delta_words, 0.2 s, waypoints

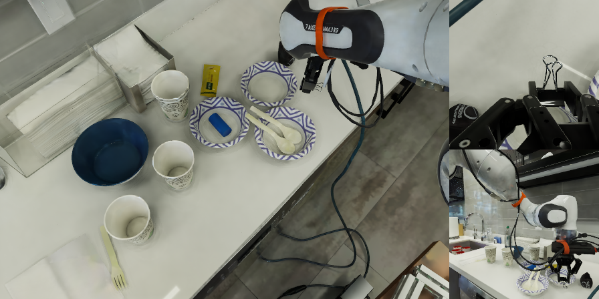R 208 688 545, 0 100 0, -29 0 -96, 32. Camera 759, 0 89 46, 100 0 0

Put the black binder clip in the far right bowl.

R left 15 up 1 away 9 tipaway 4 close 32
